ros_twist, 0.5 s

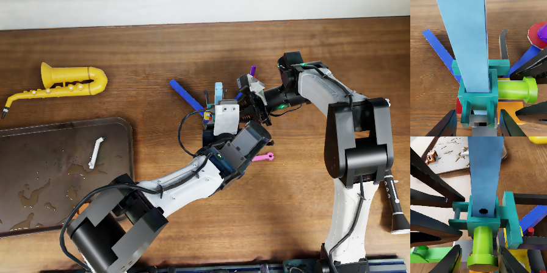R 393 -52 96, -12 92 -38, 98 4 -20, 29. L 364 -14 105, 80 8 -59, 5 -100 -6, 33. Camera 27 35 890, 36 -1 -93, -4 -100 0

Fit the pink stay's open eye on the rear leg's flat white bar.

right_twist: {linear: {x: -0.004, y: -0.095, z: 0.031}, angular: {x: -0.21, y: -0.05, z: 0.00}}
right_gripper: {position: 0.028}
left_twist: {linear: {x: -0.089, y: 0.059, z: 0.068}, angular: {x: -0.01, y: 0.16, z: -0.10}}
left_gripper: {position: 0.033}
